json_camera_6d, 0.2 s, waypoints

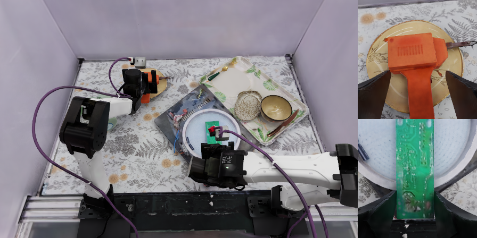R 135 141 772, 7 -27 96, 99 -6 -9, 54. L -157 -168 987, 7 -60 80, 100 5 -5, 84. Camera 847, -2 -51 -86
{"right": {"position": [0.135, 0.141, 0.772], "rotation": [-0.080, -0.960, -0.269, 0.994, -0.057, -0.093], "gripper": 0.054}, "left": {"position": [-0.157, -0.168, 0.987], "rotation": [0.006, -0.801, -0.598, 0.998, 0.045, -0.051], "gripper": 0.084}}

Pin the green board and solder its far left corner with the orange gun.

{"right": {"position": [0.135, 0.141, 0.772], "rotation": [-0.080, -0.960, -0.268, 0.994, -0.057, -0.093], "gripper": 0.040}, "left": {"position": [-0.158, -0.150, 1.018], "rotation": [0.001, -0.805, -0.593, 0.999, 0.031, -0.041], "gripper": 0.085}}
